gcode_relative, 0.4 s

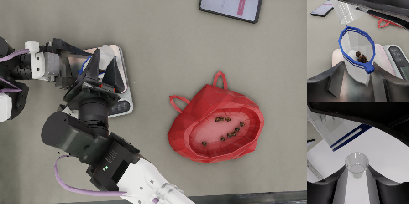R 400 57 146, 88 7 -47, 22 81 55, 34. L 396 86 57, 6 -100 -3, -100 -6 0, 49. Camera 302 0 706, 2 -9 -100, 2 -100 9

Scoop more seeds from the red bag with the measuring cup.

T1 G91 G1 X-9.1 Y-16.5 Z8.0 A5.7 B6.6 C0.2 S24.3
T2 G91 G1 X0.0 Y0.0 Z0.0 A0.0 B0.0 C0.0 S44.5
